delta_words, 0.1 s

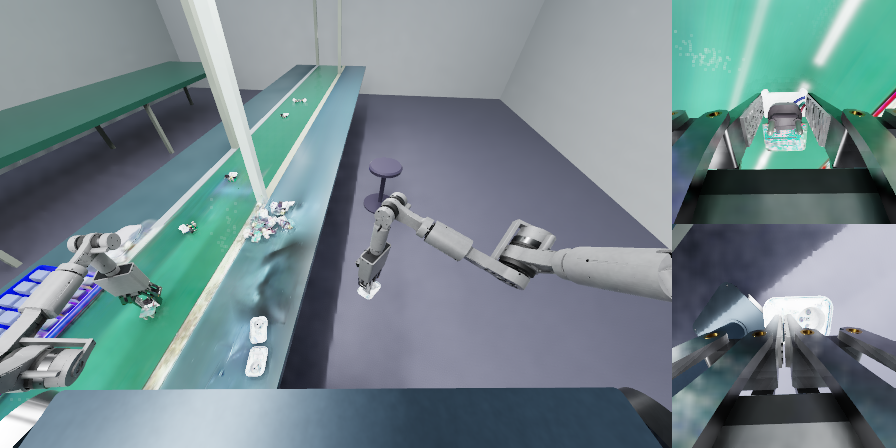R 101 694 396, -4 100 -1, 66 3 75, 1. L -670 775 386, 0 100 0, 95 0 30, 43. Base. Camera 815, 0 70 71, 100 1 0

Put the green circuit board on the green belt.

R right 0 tipaway 0 close 1 L down 6 away 1 tipaway 0 close 7 B500500500
